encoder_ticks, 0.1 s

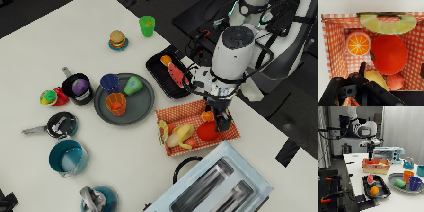R joints 34 20 -9 -132 24 159 32, 509 232 119, 9 15 -98, 46 87 17, 84. Camera 849 324 811, -31 -34 -89, -73 68 0
2436,2275,1944,547,2319,3859,2409,84

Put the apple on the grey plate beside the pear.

2411,2368,1980,595,2355,3902,2379,84
